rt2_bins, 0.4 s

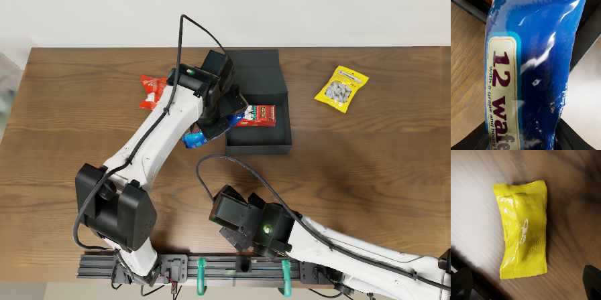R 123 4 107, 16 16 -97, 74 -67 1, 77. L 360 80 158, 12 -9 -99, -83 -56 -5, 38. Camera 68 35 794, 34 2 -94, 1 -100 -2

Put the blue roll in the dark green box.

0 128 128 128 128 128 128 35 140 94 128 130 122 87 160
